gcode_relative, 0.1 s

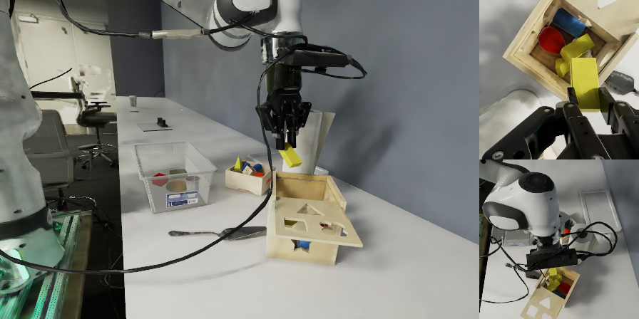R 547 -211 220, 4 -16 -99, -100 -6 -3, 28. Camera 217 -640 351, 43 85 -31, 90 -44 4

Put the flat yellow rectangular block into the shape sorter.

G91 G1 X2.7 Y-10.1 Z-9.2 A0.1 B0.0 C0.3 S0.4
